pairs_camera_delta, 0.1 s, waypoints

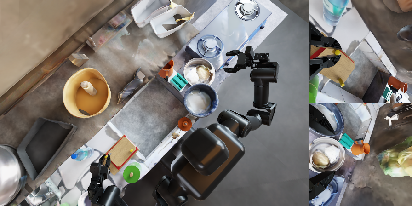R 438 -264 1130, -78 -9 62, 27 -94 21, 94. L -301 341 1103, 5 -49 87, 100 6 -2, 15. Camera 1472, 0 -19 -98

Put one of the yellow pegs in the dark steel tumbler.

L: position x=+5 y=+25 z=-21 rotation rx=-0.1 ry=-0.4 rz=+0.2 grip=-15
